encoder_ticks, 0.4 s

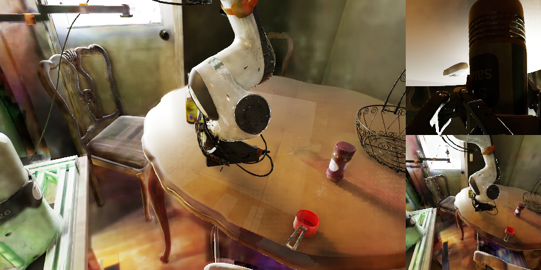R joints -6 22 7 -135 84 130 -151, 494 174 97, 15 80 -58, -98 20 2, 59. Camera 228 -396 483, 31 78 -55, 93 -37 1
1982,2296,2132,512,3001,3524,331,59

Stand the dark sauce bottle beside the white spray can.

1981,2317,2135,525,3030,3530,302,20
